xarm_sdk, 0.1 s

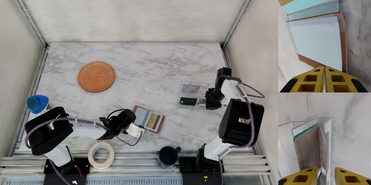R 287 -375 56, 12 1 -99, -99 12 -12, 20. L 226 18 18, 57 -36 -74, -60 43 -68, 0. Camera -164 -6 944, 51 -2 -86, -1 -100 1
right.set_servo_cartesian([287.5, -375.4, 55.9, -173.2, 1.2, -96.8])
right.set_gripper_position(183)
left.set_servo_cartesian([225.5, 17.8, 17.6, -137.5, 1.4, -124.1])
left.set_gripper_position(0)

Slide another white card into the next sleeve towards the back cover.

right.set_servo_cartesian([289.6, -375.5, 56.0, -173.5, 1.2, -96.8])
right.set_gripper_position(80)
left.set_servo_cartesian([222.8, 19.8, 3.9, -139.9, 2.3, -124.3])
left.set_gripper_position(1)
